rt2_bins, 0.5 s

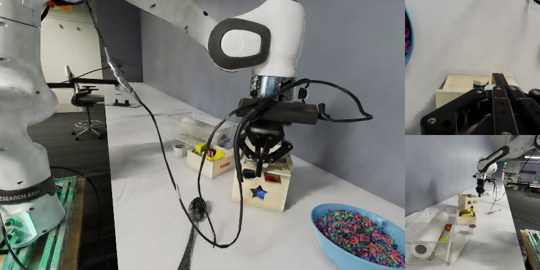R 524 -299 134, 0 0 -100, -76 65 0, 1. Camera 211 -623 360, 42 85 -32, 90 -42 5

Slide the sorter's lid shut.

0 137 138 128 128 129 129 255
